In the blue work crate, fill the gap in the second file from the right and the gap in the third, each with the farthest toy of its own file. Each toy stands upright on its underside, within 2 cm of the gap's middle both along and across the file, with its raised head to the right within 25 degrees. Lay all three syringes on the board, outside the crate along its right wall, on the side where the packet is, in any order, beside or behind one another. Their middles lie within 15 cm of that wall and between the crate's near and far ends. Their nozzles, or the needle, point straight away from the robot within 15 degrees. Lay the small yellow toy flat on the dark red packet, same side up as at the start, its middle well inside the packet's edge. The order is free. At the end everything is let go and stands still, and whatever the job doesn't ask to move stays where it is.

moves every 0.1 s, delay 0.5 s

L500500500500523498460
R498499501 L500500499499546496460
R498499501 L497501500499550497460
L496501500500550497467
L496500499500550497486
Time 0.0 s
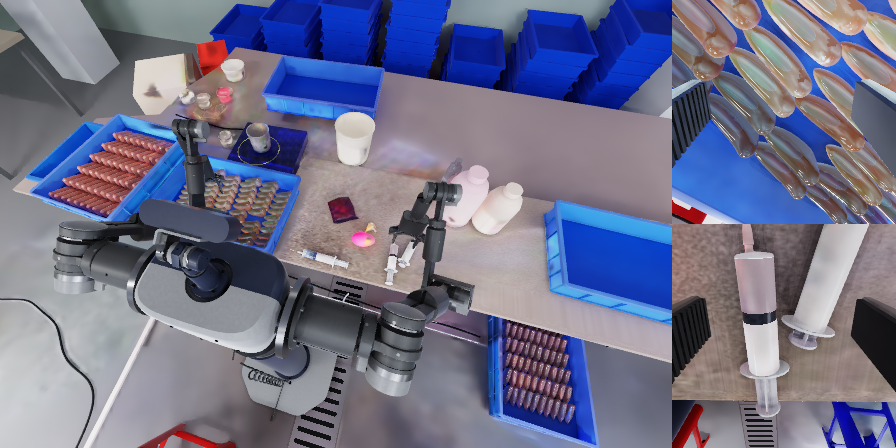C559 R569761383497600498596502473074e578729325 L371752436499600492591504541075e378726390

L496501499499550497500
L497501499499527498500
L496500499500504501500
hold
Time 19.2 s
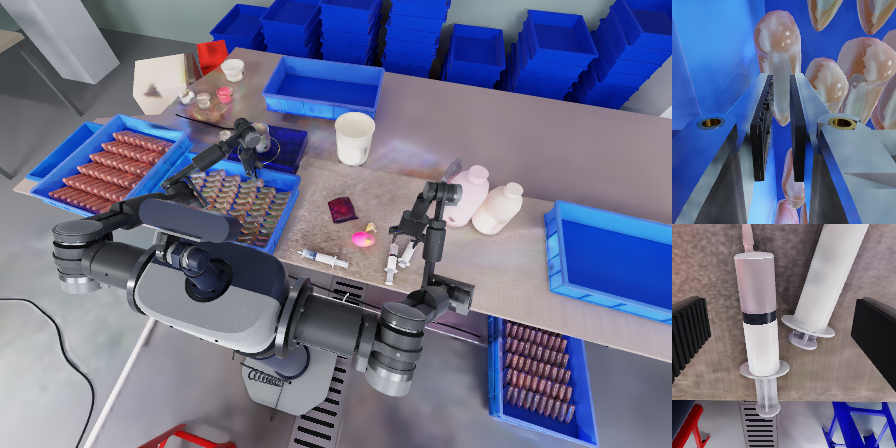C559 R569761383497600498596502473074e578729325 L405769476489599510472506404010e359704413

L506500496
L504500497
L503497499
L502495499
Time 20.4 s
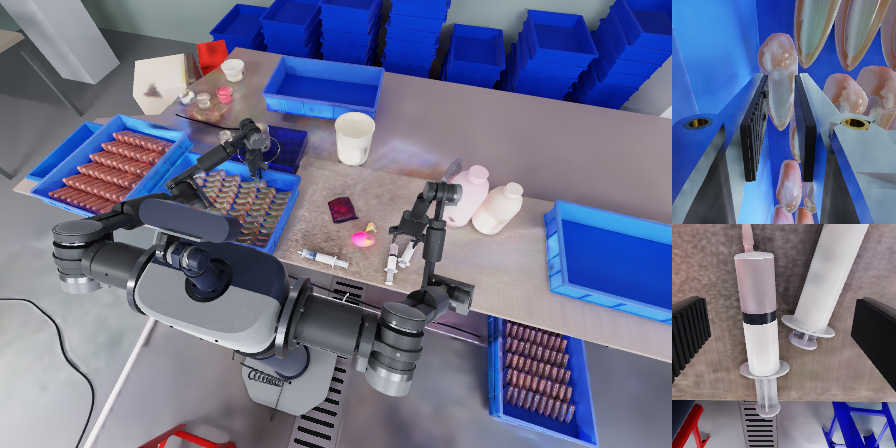C559 R569761383497600498596502473074e578729325 L412766472489599509471506405019e363704412

hold
L502504500
L503508501500502500500
L502510500
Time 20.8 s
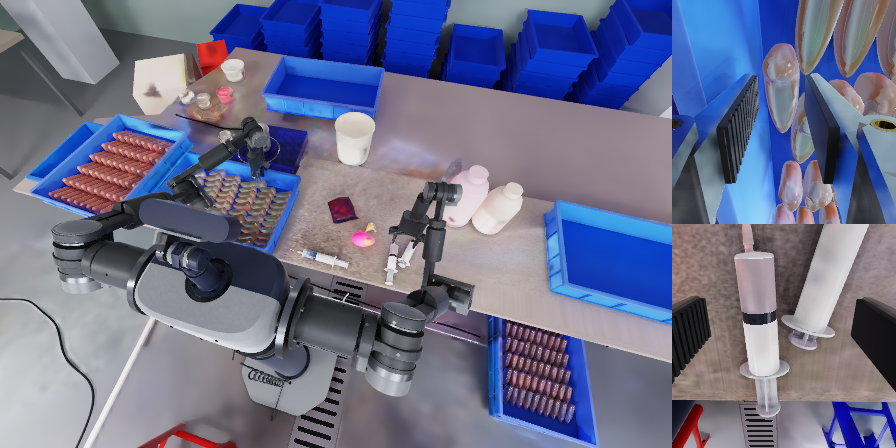C559 R569761383497600498596502473074e578729325 L414765472489599509470506405027e365703412

L500511500
L500511500
L500511499
L500507499500500500495
L500502499500500500495
L500500500500500500492
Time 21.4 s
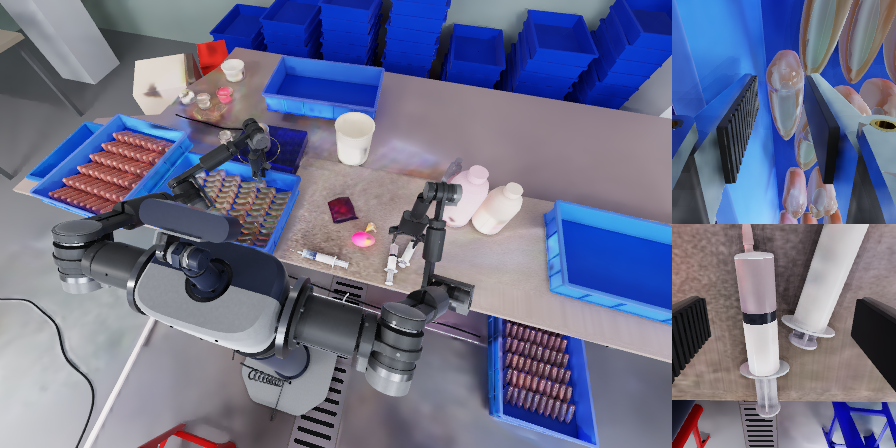C559 R569761383497600498596502473074e578729325 L415767472489599510469506405027e365703412

L500500500500500500492
L500500500500500500495
L500501500500500500495
L500496500500500500506
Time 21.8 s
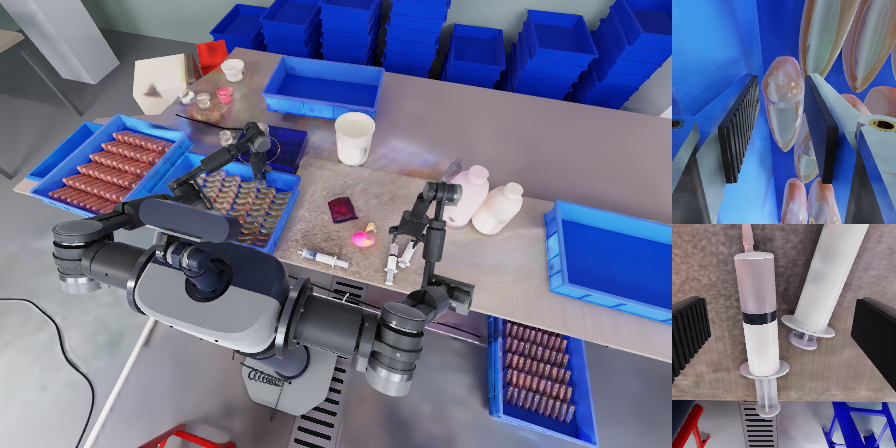C559 R569761383497600498596502473074e578729325 L415770472489599510469506405023e365704412

L500491501
L500489502
L500489501
L501489501
